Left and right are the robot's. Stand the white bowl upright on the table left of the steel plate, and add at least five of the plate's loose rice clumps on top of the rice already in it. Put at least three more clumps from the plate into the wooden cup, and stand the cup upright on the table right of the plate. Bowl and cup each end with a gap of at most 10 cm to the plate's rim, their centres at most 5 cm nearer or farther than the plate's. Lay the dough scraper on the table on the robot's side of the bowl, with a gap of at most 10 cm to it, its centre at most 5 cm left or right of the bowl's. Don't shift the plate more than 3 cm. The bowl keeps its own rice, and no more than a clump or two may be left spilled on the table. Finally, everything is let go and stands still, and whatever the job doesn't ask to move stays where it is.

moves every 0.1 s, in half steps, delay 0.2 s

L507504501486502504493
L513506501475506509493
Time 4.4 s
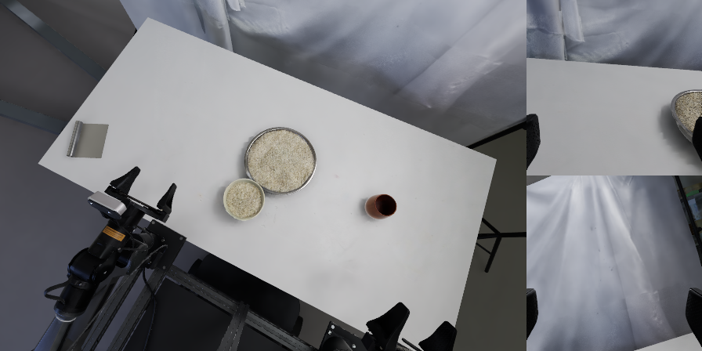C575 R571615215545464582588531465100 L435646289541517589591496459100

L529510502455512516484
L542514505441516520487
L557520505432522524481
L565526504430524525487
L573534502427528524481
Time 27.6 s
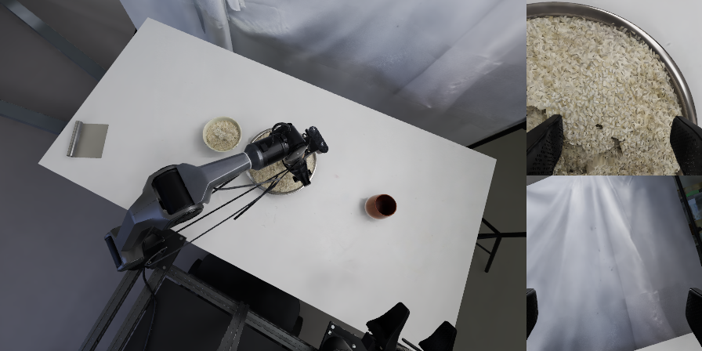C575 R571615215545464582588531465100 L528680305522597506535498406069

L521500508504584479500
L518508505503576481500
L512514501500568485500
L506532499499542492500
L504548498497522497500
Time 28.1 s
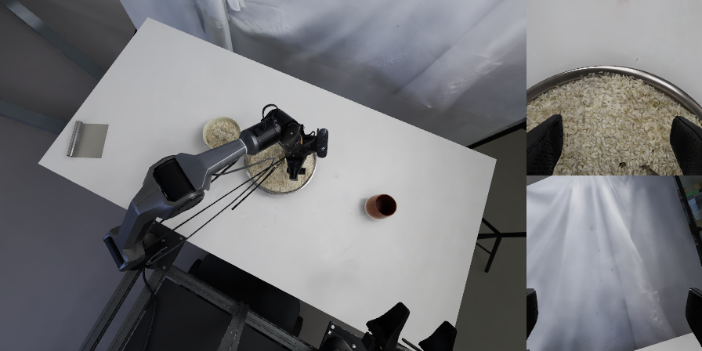C575 R571615215545464582588531465100 L533679306537592491479499402069

L499554498496508500500
L498552501
L497536503
L497522503
L496512502498500501495
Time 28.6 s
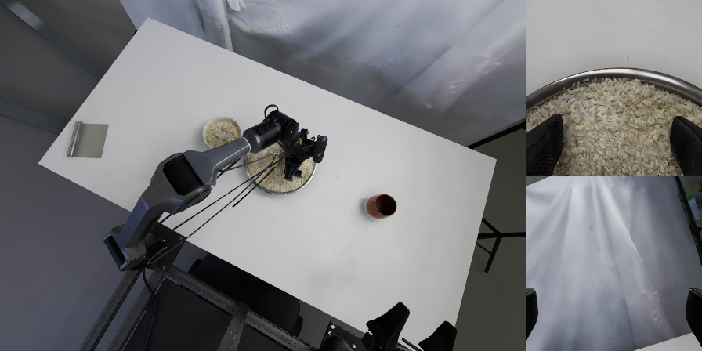C575 R571615215545464582588531465100 L533687306538591484466498406069

L496508502498500501495
L496508502497498499490
L496506502498500501490
L496506502498500501490
L496506500498500501490
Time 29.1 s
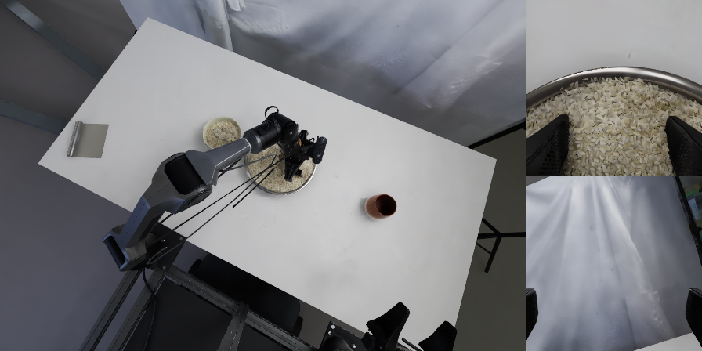C575 R571615215545464582588531465100 L533688306538591484466498406058

L497504497498500501490
L497504497498500501490
L497504497499500503490
L498504496499500503490
L498490496499500503490
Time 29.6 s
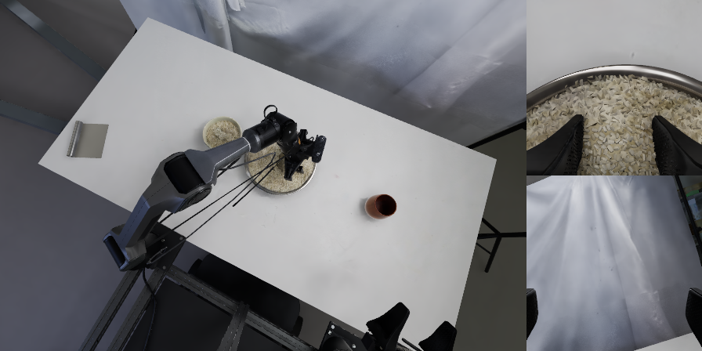C575 R571615215545464582588531465100 L533688306539591484466498406040

L499474498500500500495
L499456498499500498495
L500440500500500496495
L503434503501500493505
L505432506502500490500
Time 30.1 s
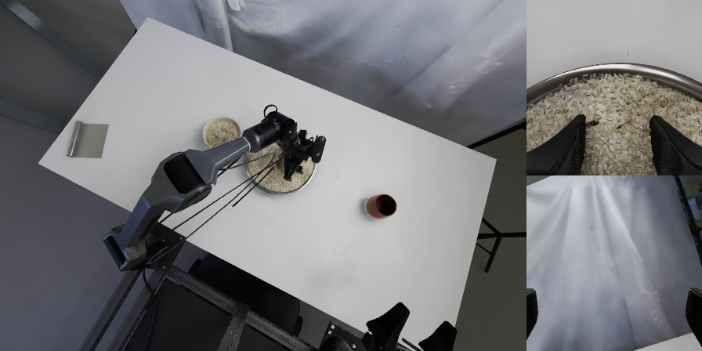C575 R571615215545464582588531465100 L532688305538591482466496406039

L506446508503498492500
L505458506501498493500
L507466506502498495500
L507468506502498495500
L507468506504498494500
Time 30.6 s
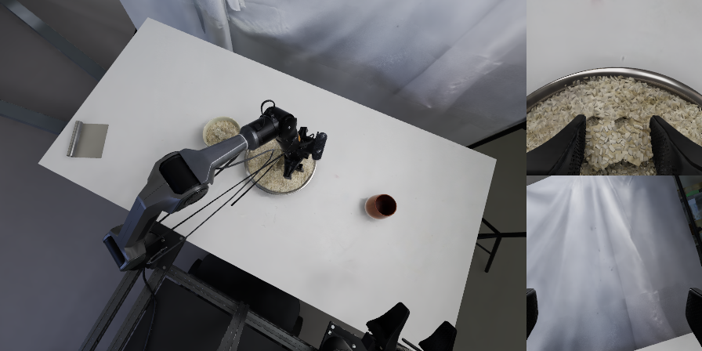C575 R571615215545464582588531465100 L532683305539590482465496406039

L505470506504500494500
L504474505
L504482505
L503492501
L500498500
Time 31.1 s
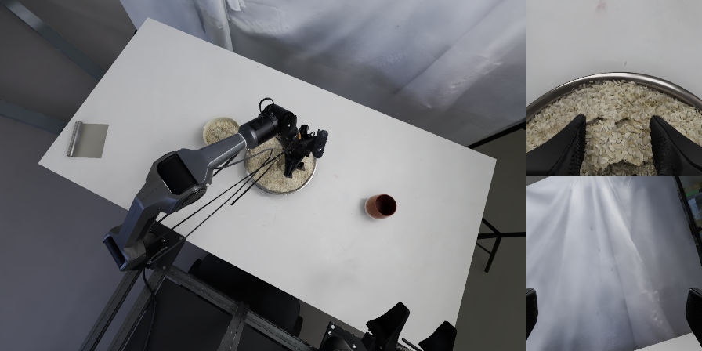C575 R571615215545464582588531465100 L533679306541590483466498406039

hold
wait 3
L479500507498486501500
L458500514499474503500
L422500531499452503500
L396500547501432502500
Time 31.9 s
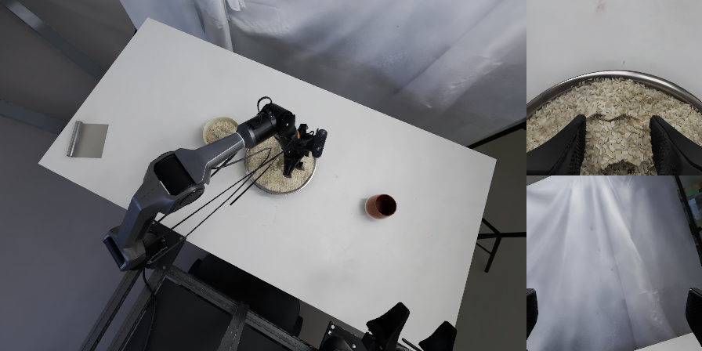C575 R571615215545464582588531465100 L531678306540590483468497405038

L375500558502420504500
L367500564502414505500
L364500563504414505500
L361500562504414505500
L361500561504414505500
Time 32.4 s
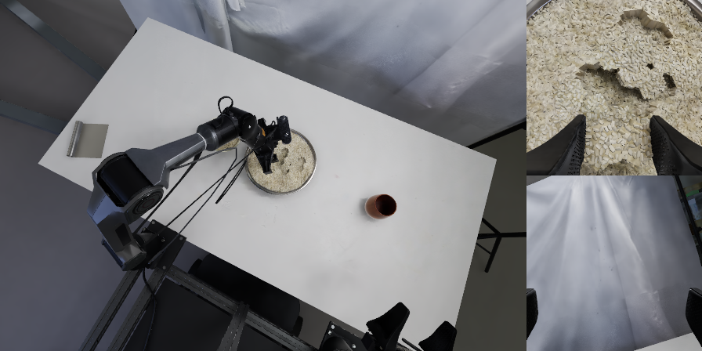C575 R571615215545464582588531465100 L508677314540592502516495401038

L361498561502414505500
L368500557502418505500
L377502553502424505500
L407518542504442505500
L435532531503460503500
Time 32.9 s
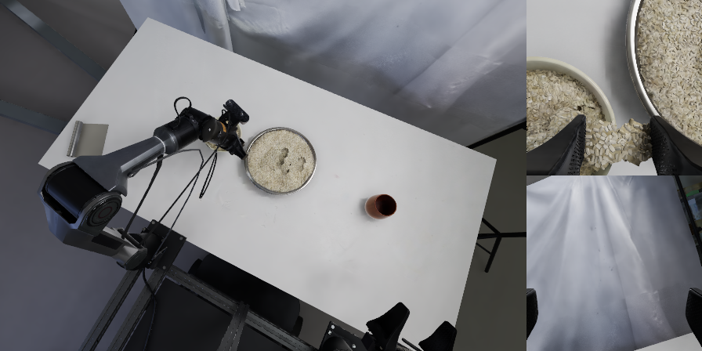C575 R571615215545464582588531465100 L479677325527593523570498429039

L463542521505478502500
L484546514504492500500
L495536509
L499526507
L501516506
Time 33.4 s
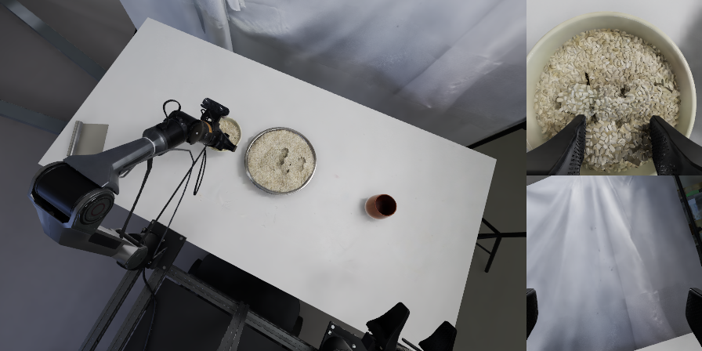C575 R571615215545464582588531465100 L468681329519593530585499447039

L500514504
L500514504
L500514504
L499510503
L499506503
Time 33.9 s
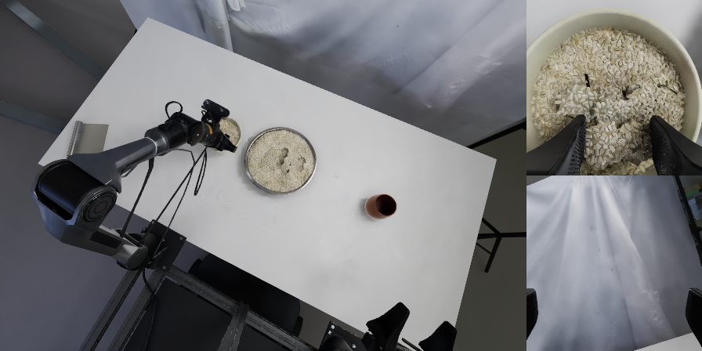C575 R571615215545464582588531465100 L468683330519593530585500447039

hold
hold
hold
hold
hold
